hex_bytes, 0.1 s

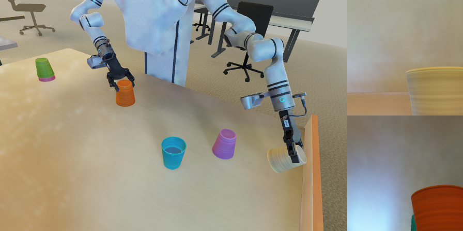R -159 367 695, 53 52 -67, 79 -2 61, 59. L 393 408 419, 31 75 -59, 71 23 67, 59. Camera 513, 4 58 81, 100 -8 0

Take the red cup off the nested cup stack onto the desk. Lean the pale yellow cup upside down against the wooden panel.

88E83E88E7DD7E77E43F08008008008008008003C8
